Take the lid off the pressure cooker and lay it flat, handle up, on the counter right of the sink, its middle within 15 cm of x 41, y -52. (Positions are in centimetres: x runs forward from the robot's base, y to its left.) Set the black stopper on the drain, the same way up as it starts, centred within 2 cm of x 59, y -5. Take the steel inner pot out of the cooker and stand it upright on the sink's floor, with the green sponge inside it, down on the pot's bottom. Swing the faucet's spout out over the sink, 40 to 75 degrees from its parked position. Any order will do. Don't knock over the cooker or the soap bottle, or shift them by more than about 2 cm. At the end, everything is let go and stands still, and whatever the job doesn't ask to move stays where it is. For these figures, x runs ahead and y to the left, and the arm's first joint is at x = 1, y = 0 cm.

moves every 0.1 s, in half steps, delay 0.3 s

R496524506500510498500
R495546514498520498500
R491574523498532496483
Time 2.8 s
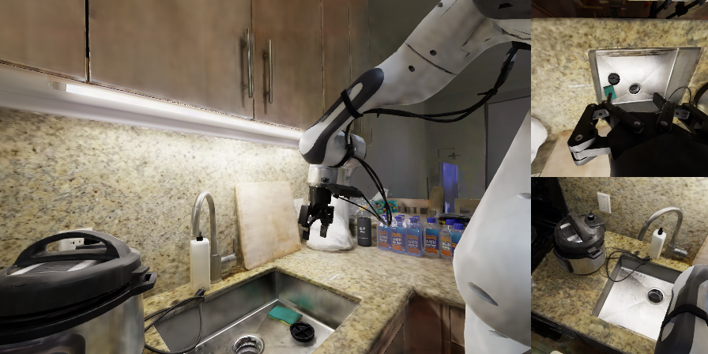C499 R538549417485599501425490434085e590445312

R488592529498538494483
R485588527498536496486
R482590529496538496500
R482590531496542496500
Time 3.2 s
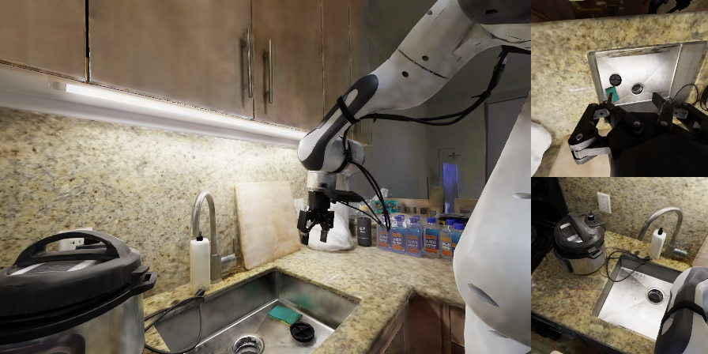C499 R537554419487599502420490441077e587445315

R482582531498540496500
R482586533498540496487
R480588533498542496487
R480580533498540496490
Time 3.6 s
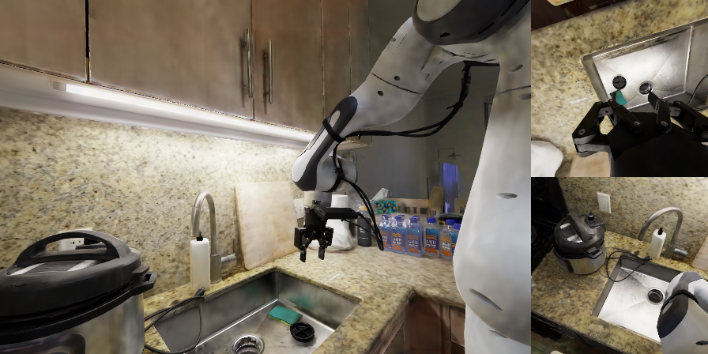C499 R536568422490600502411492456068e579445323

R480584537498540496500
R478588539498542496500
R478582539498538496500
R476588539498540496485
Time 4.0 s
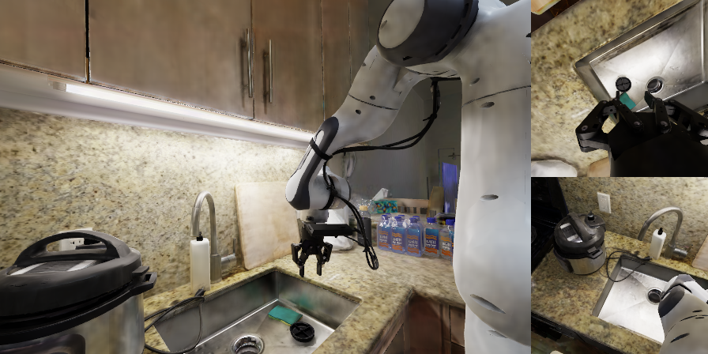C499 R535580425493600502404494474055e571446333

R476590539498542494485
R476584537498538496488
R478590537498540494500
R478594537500542494500
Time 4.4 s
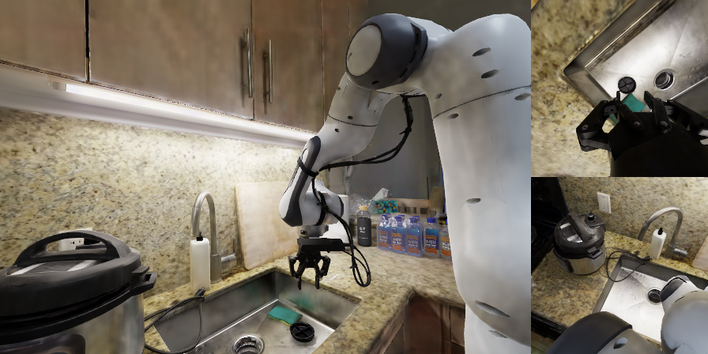C499 R534591428495600501401496489052e563450341

R480586535500538496500
R482586529500530496500
R483578525500520498500
R485570523502514500500
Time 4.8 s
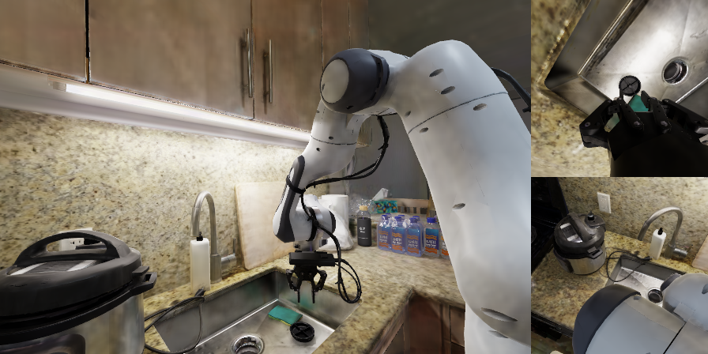C499 R532603431499600499400499508040e554456350

R487558521502510502500
R489548519502508502500
R493538516502506502500
R493530514502506502500
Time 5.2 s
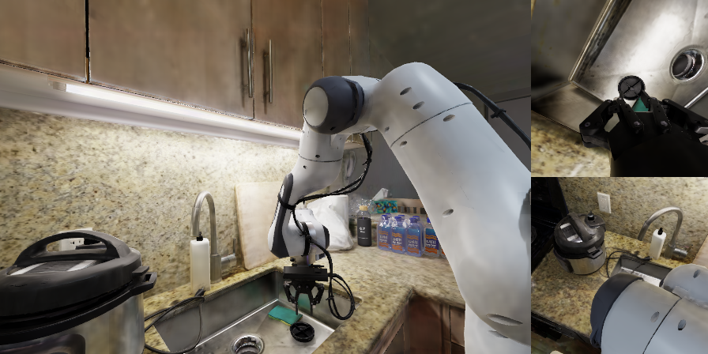C499 R531616434501600499402501519040e547464358

R493524512
R493522510
R493522510
R495522510
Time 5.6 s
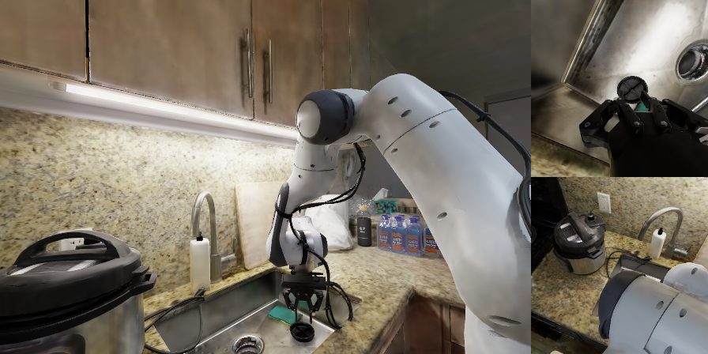C499 R530622435502600499402502521040e544468362

R495518510
R495512510
R495506510
R495502510
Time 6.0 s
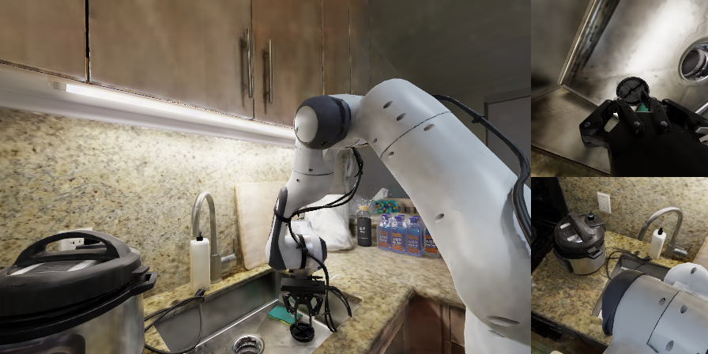C499 R530625435502600499402502521040e543470364

R494500508
R496500506
R498500504
hold
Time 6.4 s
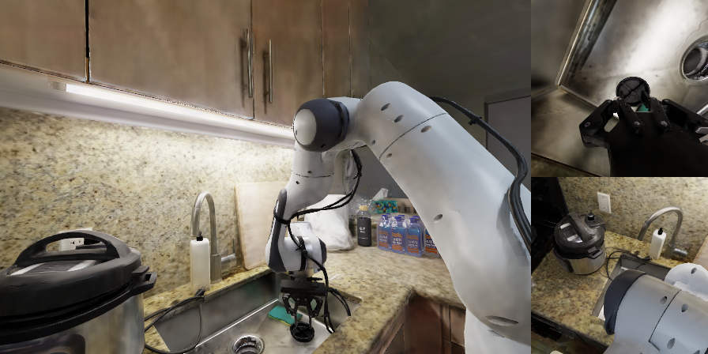C499 R530626435502600499402502522040e543471364

hold
hold
hold
hold
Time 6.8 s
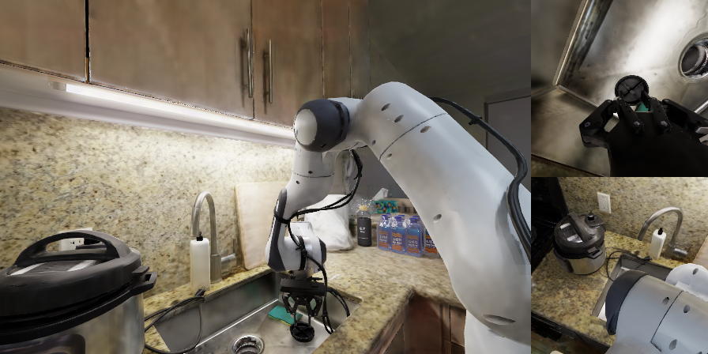C499 R530626436500600499403501523040e543471365

R498510498
R496520498
R496526498
R496530500
R498528502
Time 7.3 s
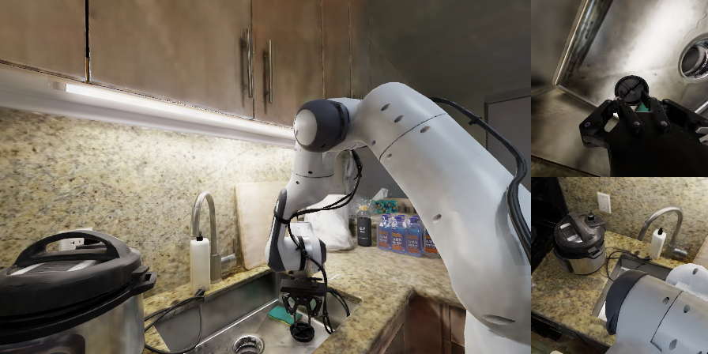C499 R529626436500600500403500522040e543471365

R500526504
R500524504
R500522504
R500514504
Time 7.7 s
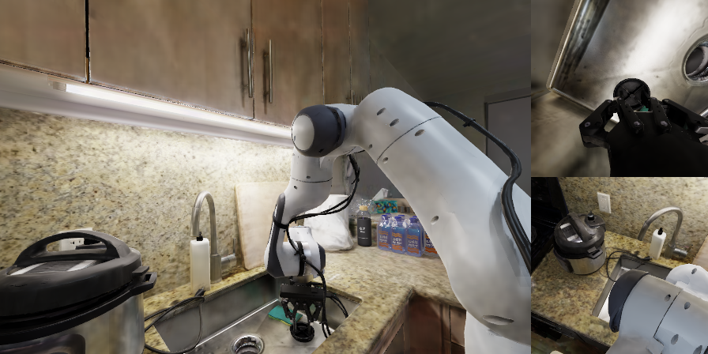C499 R529630435500600499403501522040e542474367

R500508502
R500508502
R500508502
R500508502500500500460
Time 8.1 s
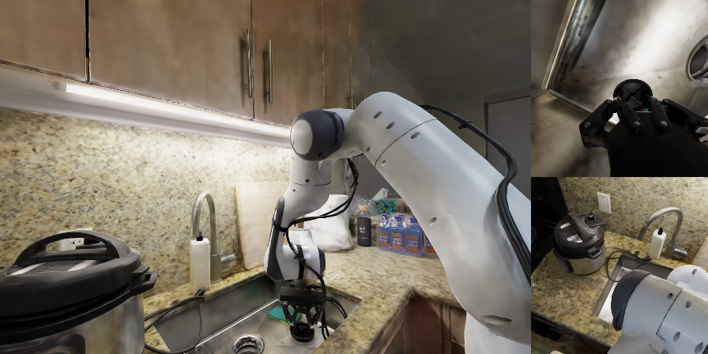C499 R529632436500600499403501523040e541475368

R500508502500500500460
R498508502500498500463
R496510498500498500473
R498510498500498500474
R498510498500498500474
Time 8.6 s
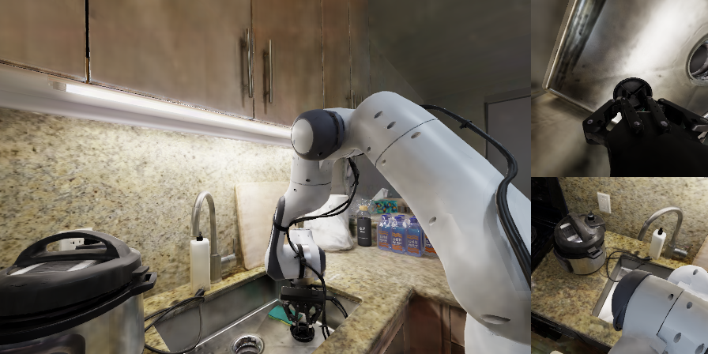C499 R529632436500600500403500523027e542475368

R498510498
R498510498
R498510498
R498510498
R498496498
R498480498
R498464498
R498448498
R498450496
R502454492
R503464486
R507472480494500496490
R509476477494500496490
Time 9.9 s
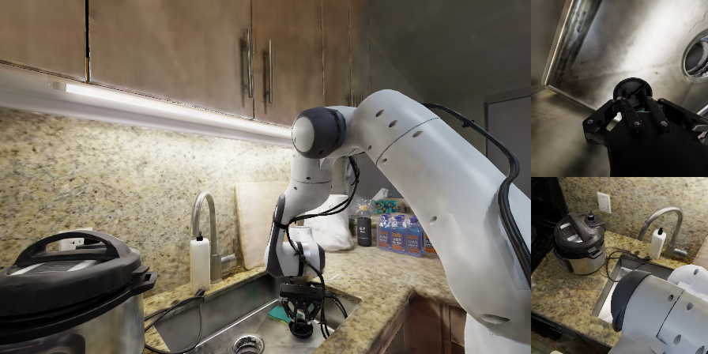C499 R528630438499600501403499523027e542474368

R507476478494500496490
R505476482
R503480486
R503488490
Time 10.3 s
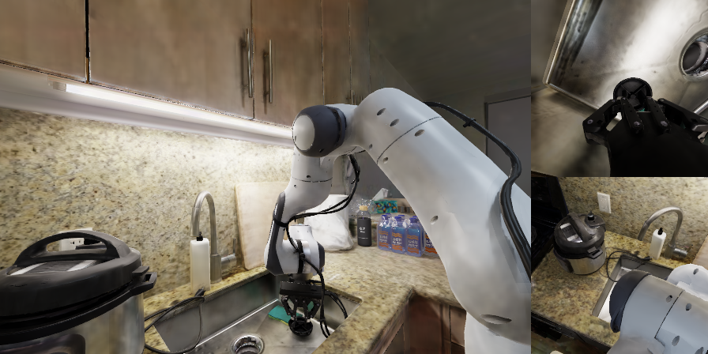C499 R528628438499600501403499522027e542473367

R502496496
hold
R500506502
R500506504
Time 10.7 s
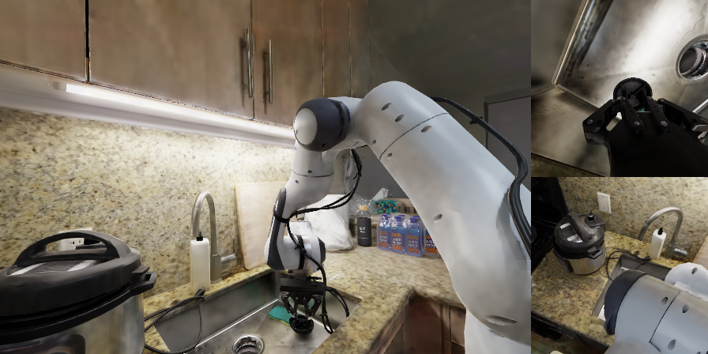C499 R529625436500600499402500522027e543471364

R498506504
R498506506
R498506506
R498506506
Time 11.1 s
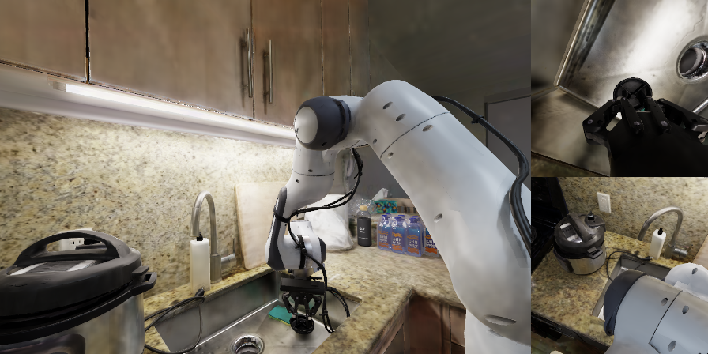C499 R529625435500600499403500523027e543470364

R498506506
R498506506
R476506501
R454504497
R427504492
R407504485
R411504485
R411504485
R413504487
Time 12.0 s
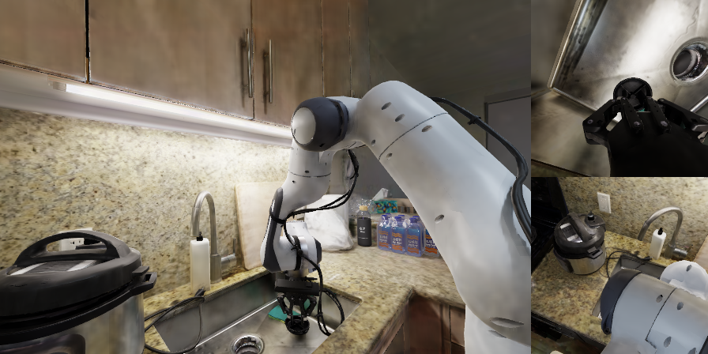C499 R523625435500600500403500523027e541471363

R413504487
R409504487
R407504487
R419504490
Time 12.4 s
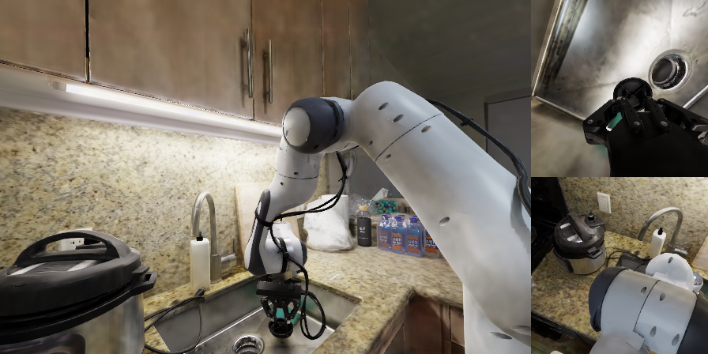C499 R509625432500600500403500522027e535473360

R421504490
R428504494
R446504497
R452508499
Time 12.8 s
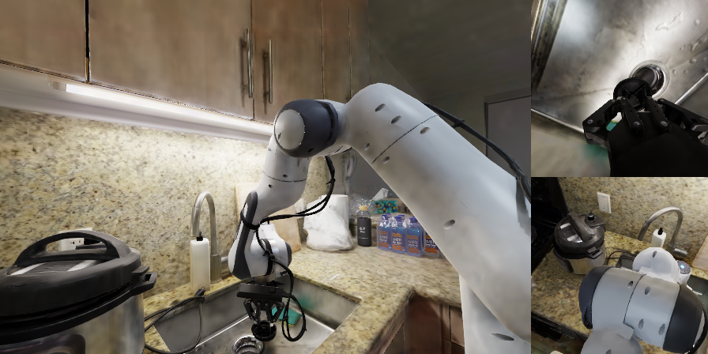C499 R495625429500600500402500522027e530475358

R460510498
R468510500
R478518501
R488522503
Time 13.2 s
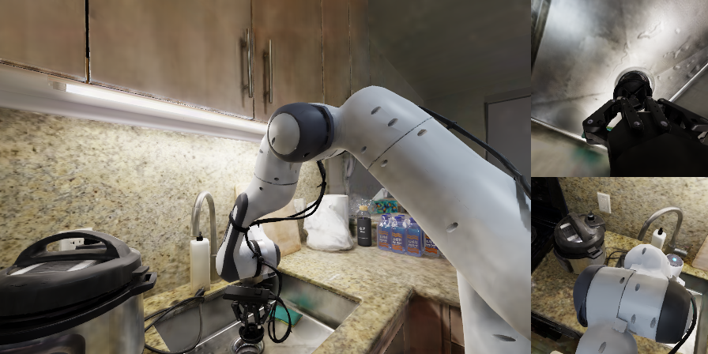C499 R486626427500600500403500522027e527477356

R494524502
R496520502
R496518502
R494518502
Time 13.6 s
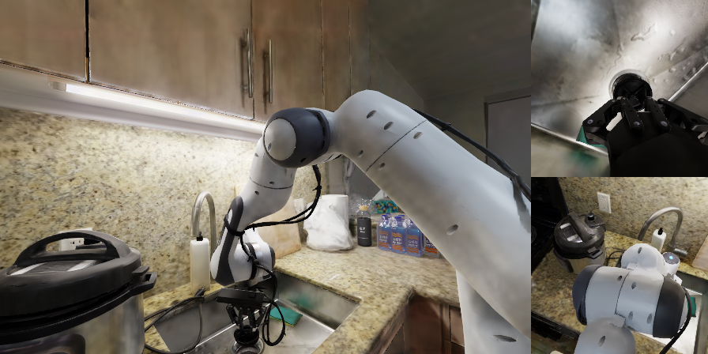C499 R482628427500600500403500522027e525479356

R494518502
R492520502
R492516502
R492510502
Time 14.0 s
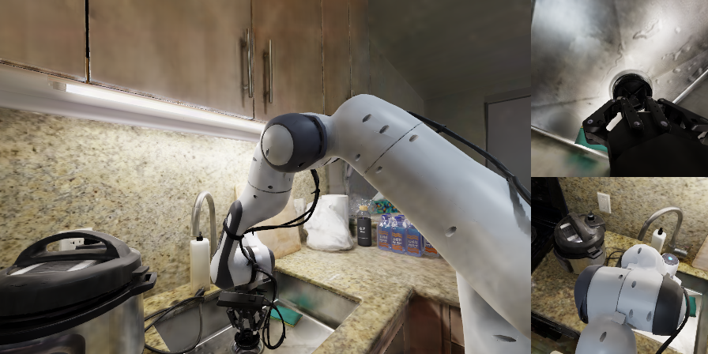C499 R483630427501600499402501522027e523481357

R492506502
R492504502
R492504502500500504514
R492504502500500504514
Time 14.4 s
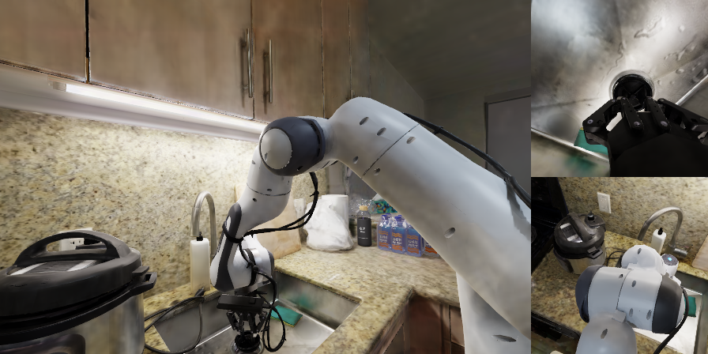C499 R483632427502600499402502522027e523482357

R492504502500500504514
R494504502500500504506
R496504504
R498502504
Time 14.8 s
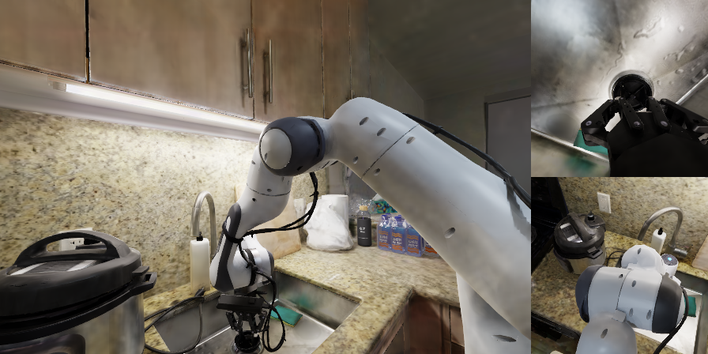C499 R482632427502600499402502522038e523482357

hold
hold
hold
hold
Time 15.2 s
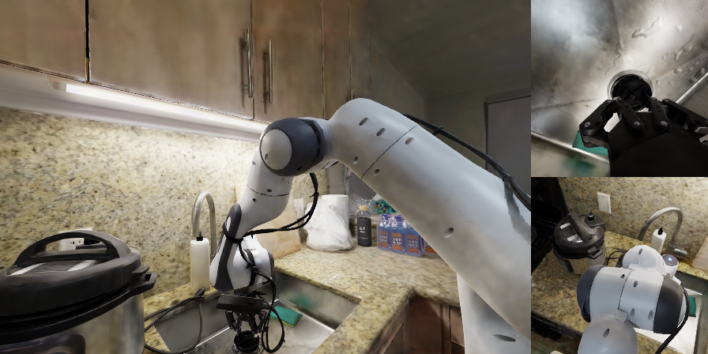C499 R482632427500600499403501523040e523483358

hold
hold
hold
hold
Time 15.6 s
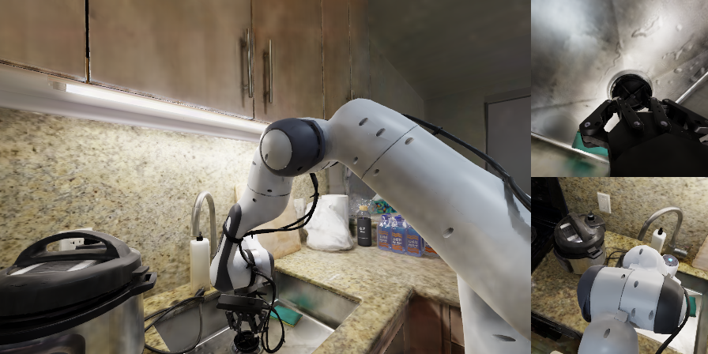C499 R482632427500600499403500522040e523483358

hold
R500482498
R500466498
R500446492502496500500
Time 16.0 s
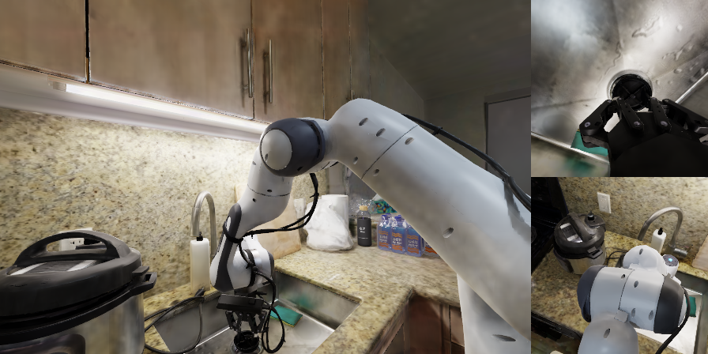C499 R482632427500600499402500522040e523483358

R499426484504490500500
R498400466508476500500
R501380446512464497500
R504364430516456497500
R508356419518452497500
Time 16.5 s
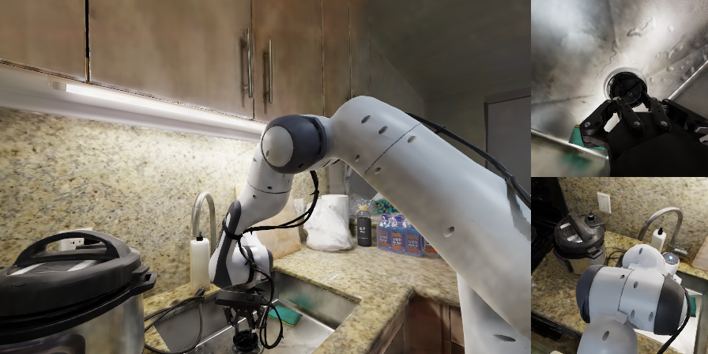C499 R480629429498600501402498520040e524482358

R511352415518450497500
R513354415518448497500
R511356415518448497500
R509360415518448499500
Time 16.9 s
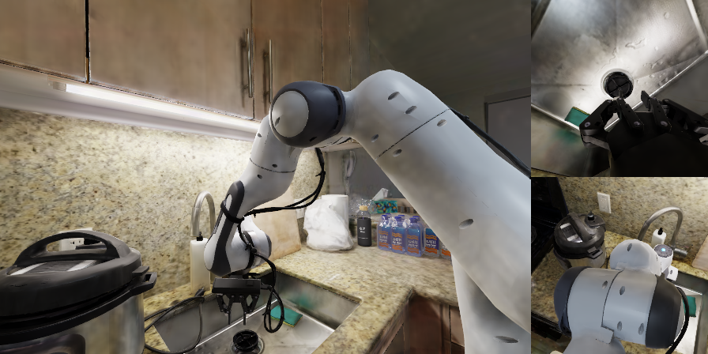C499 R475612423496600509400496498040e529470348

R501362414518448499500
R495366412518448501500
R491376416516450503506
R491386418514452503506
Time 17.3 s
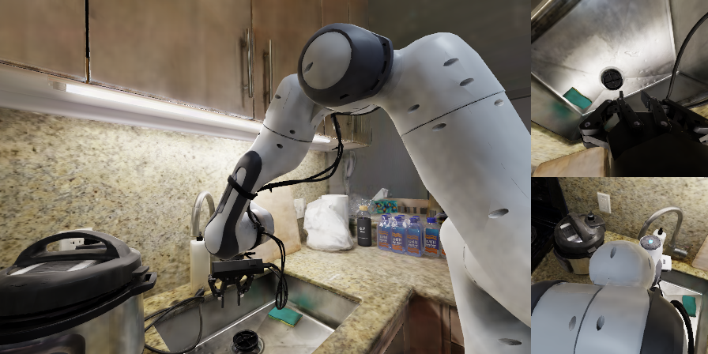C499 R471593415493598518404498472040e539457337

R492396424512452507500
R490402428511450509500
R484406429509450512500
R478406429509448514500
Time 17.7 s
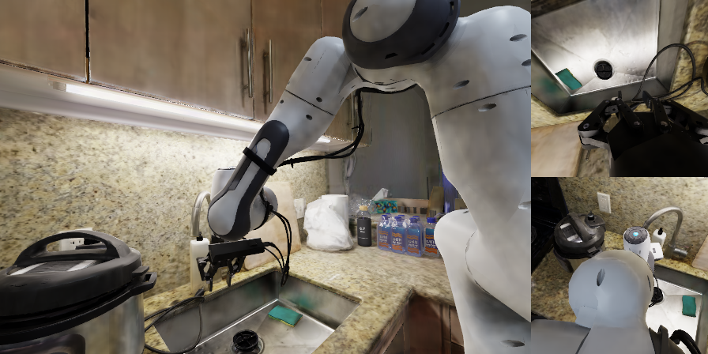C499 R465575405485596524414499449046e552450330

R470408426509448516513
R466410422507448516513
R461412420507448518511
R457412420507448518500
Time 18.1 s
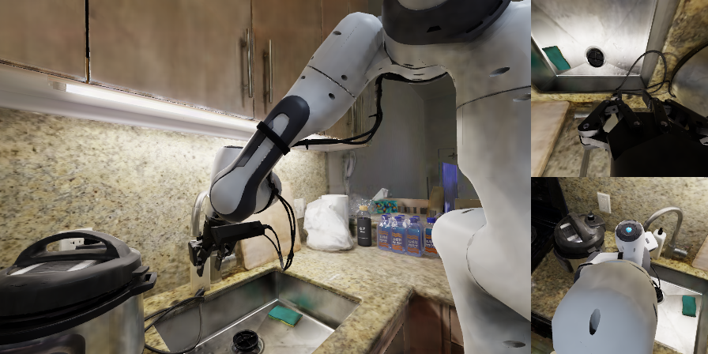C499 R460562399475593525428499431046e561447326

R456412422507448518500
R454414426507448516500
R452412429507448516500
R448410431507448516500
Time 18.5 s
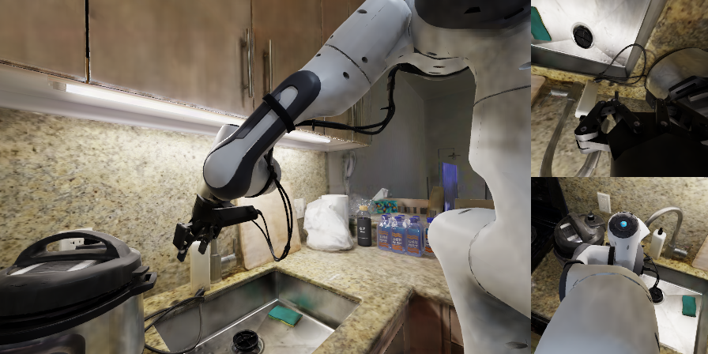C499 R451549390460589521448497415059e569445324

R444416431507448516500
R442420431505446514500
R442432433505448512500
R440442435505448510500
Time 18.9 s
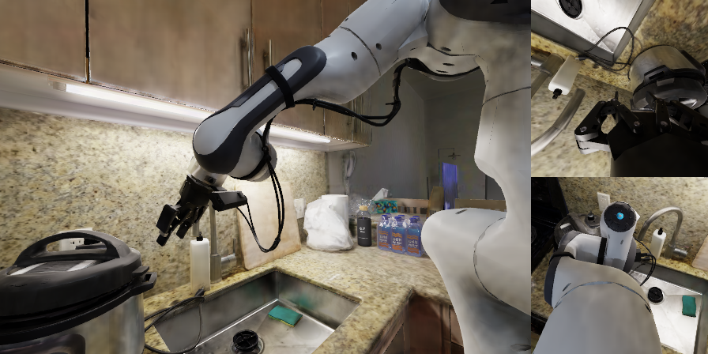C499 R440534380446583513475499403060e574445324

R457460448502460506500
R451472451500472504500
R443480451500480500500
R441486453498484498500
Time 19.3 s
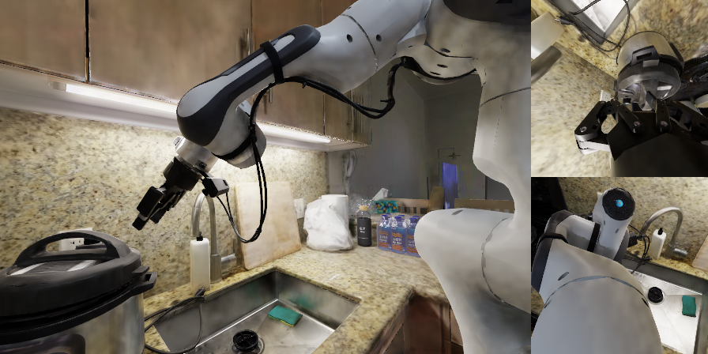C499 R430523371437578503499503400060e574445325

R435494456498490496500
R436500462498494494500
R442502467498496494500
R448504471498498494500
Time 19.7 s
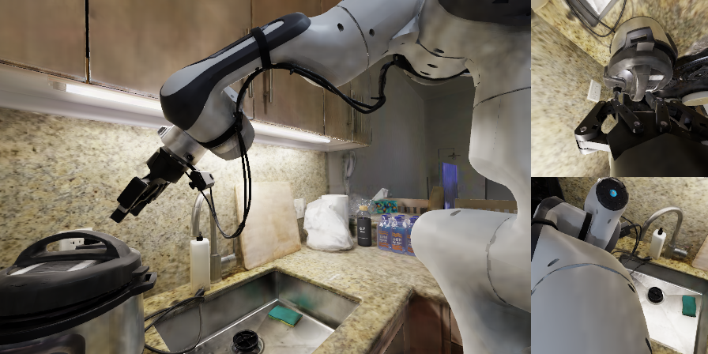C499 R423518365434575498509505400060e571445325

R465504478496498494500
R473506479496498494500
R477506481494500494500
R481506481496500494500
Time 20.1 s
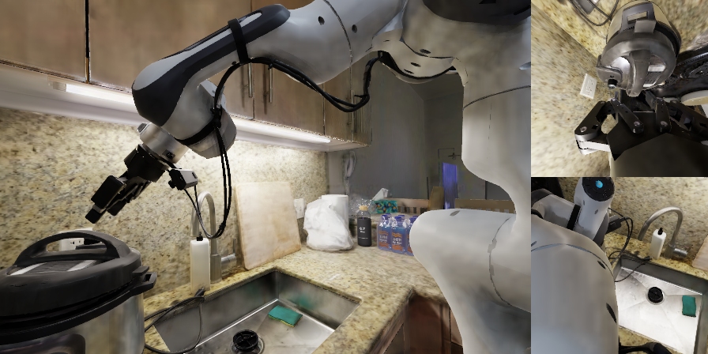C499 R414517361434575497511506401060e564446323

R481506479496500494500
R483506479494500494500
R483506479494500494500
R483506481494500494500
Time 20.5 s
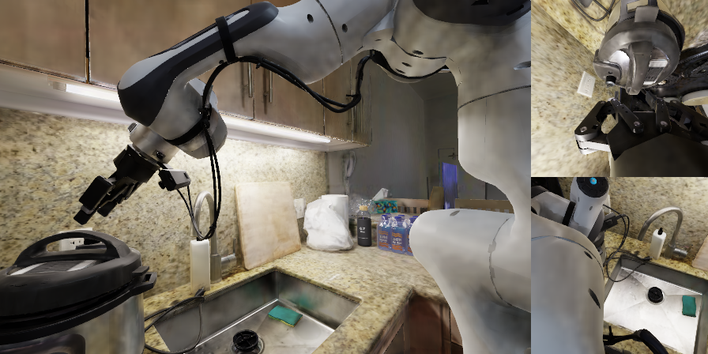C499 R411517359434575498511506401060e560446322

R487506483494500494500
R491504484494500494500
R497504486494500494500
R501504488494500494500
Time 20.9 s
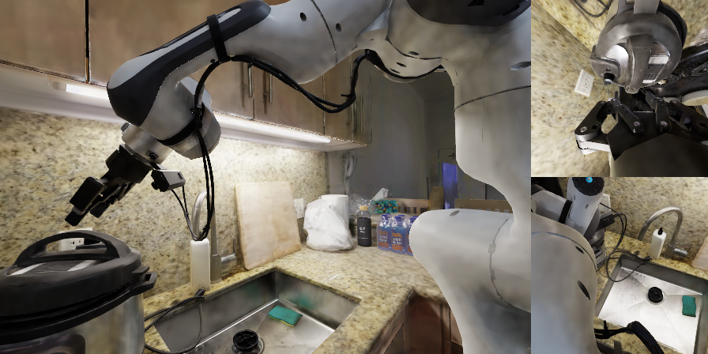C499 R408517358434575498511507401060e558447321

R503504488494500494500
R503504488494500494500
R503502490494502494500
R502502494
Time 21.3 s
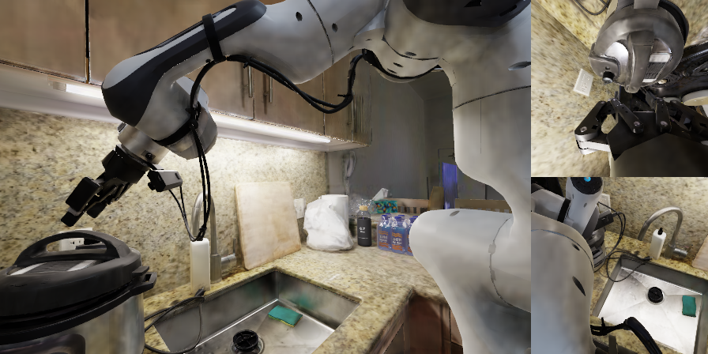C499 R407518357434575497511506401060e557447320

hold
R502502504
R502502504
R502502504
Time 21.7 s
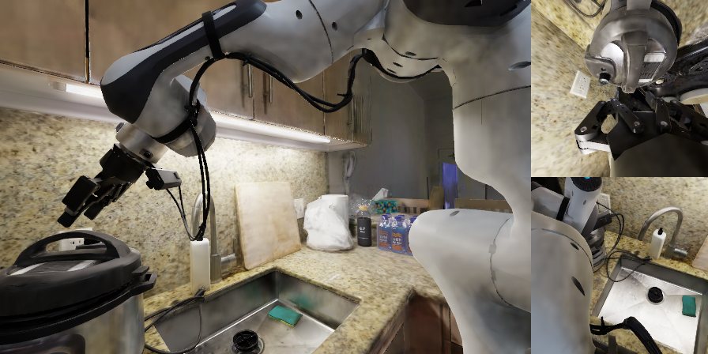C499 R407518356436577495511503401060e557447320

hold
hold
hold
R494514498
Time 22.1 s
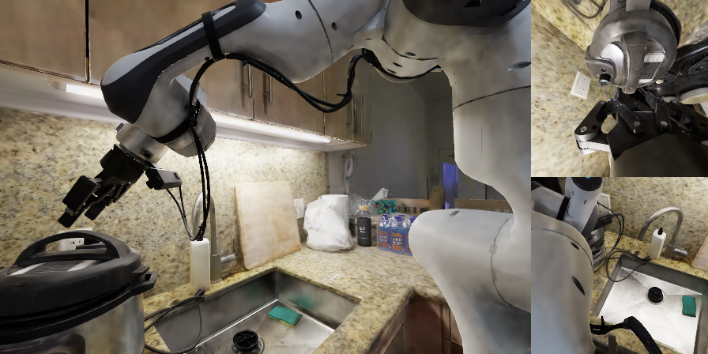C499 R407518356436577495511502401060e556447320

R488530497500498500500
R482542497
R478548495
R478540497502496504500
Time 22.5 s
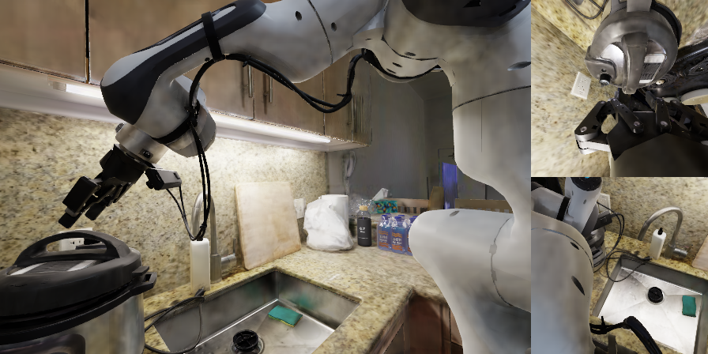C499 R407518356437577496511503401060e556447320

R478528497502496506500
R482514499502496508500
R484502501502498508500
R488496505502498508500
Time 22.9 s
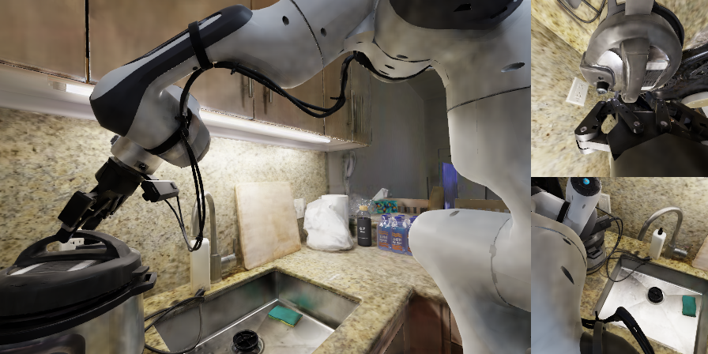C499 R406526355439579495511502401060e552448319

R490494505502498508500
R492496504502498508460
R492498504502500508460
R494500504502500506460
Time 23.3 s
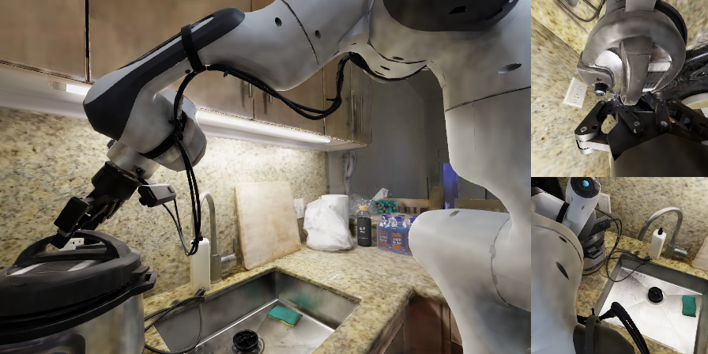C499 R405527355439579494512502401060e550449319

R498502502502500504460
R502502502500500502464
R504502500500500500474
R504502500500500500473
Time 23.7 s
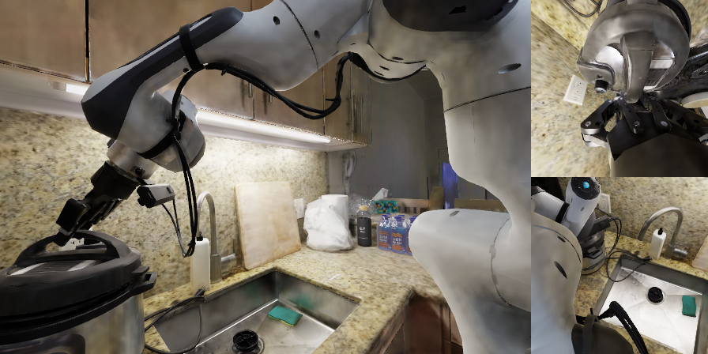C499 R403526355437577495512503401032e550449318

R504502500500500500473
R504502500
R504502500
R504502500
R504502500
R504490500
R504476500
R506462498
R506448498
R508432496
R510418493
R510418493
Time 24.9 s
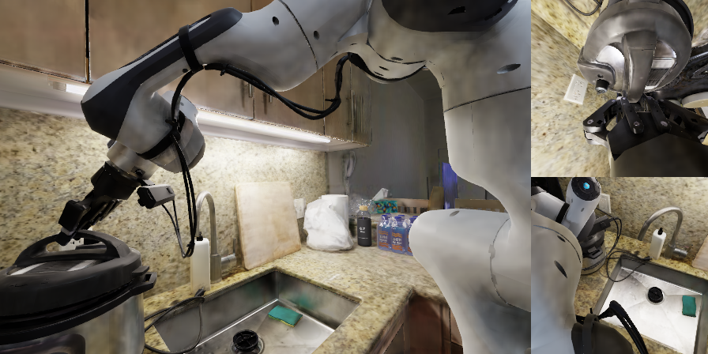C499 R403526355436577495512504401027e550449318

R510420495
R510420495494500504490
R510424495494500504490
R510432495494500504490
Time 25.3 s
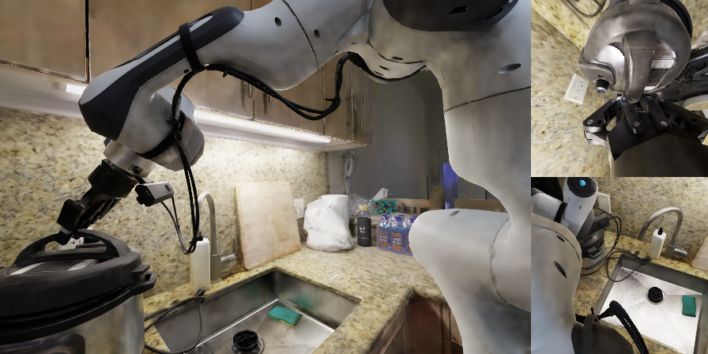C499 R403526355438578497512506401027e550449318

R508442498
R508454498
R506470500
R504488500
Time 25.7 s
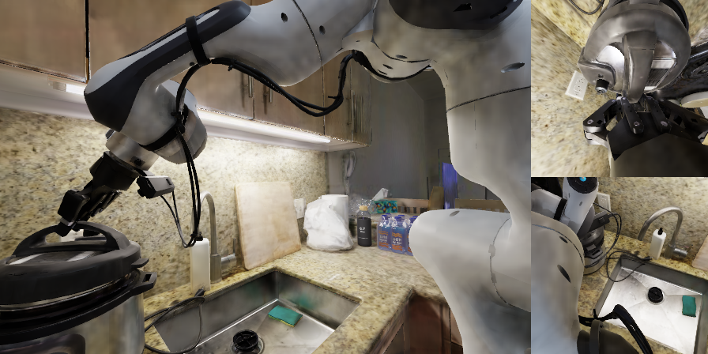C499 R404521355437577496513505401027e552448319

hold
R496510502
R496512500
R496510502
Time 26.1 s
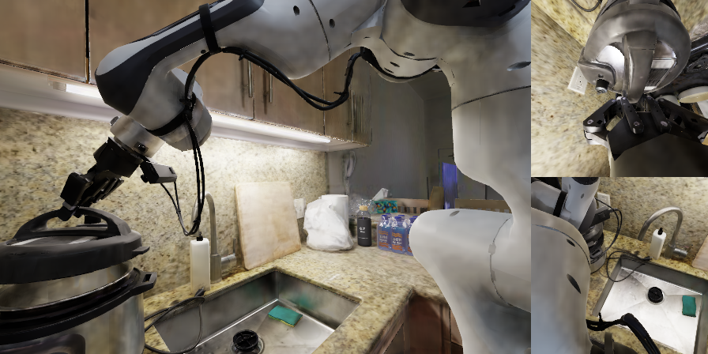C499 R405515354436576494513503401027e556447320

R496510502
R496508502
R496504502
R496500502
